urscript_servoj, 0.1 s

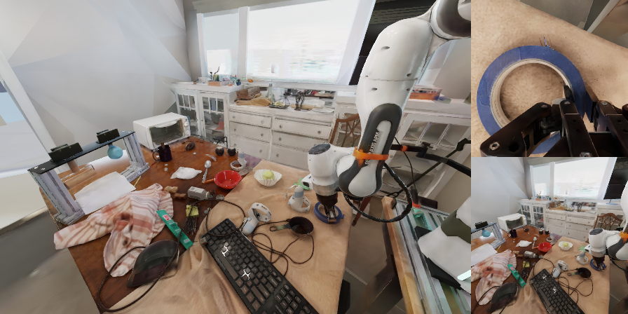R joints 0 27 -9 -153 -19 161 -9, 290 -63 23, -33 -12 -94, -34 94 0, 17. Camera 375 545 599, 46 -73 -50, -85 -53 0
servoj([0.0005, 0.4784, -0.1500, -2.6622, -0.3350, 2.8123, -0.1487])
rq_move(205)

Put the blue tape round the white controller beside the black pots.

servoj([-0.0013, 0.3281, -0.1864, -2.7583, -0.3677, 2.7636, -0.1788])
rq_move(255)
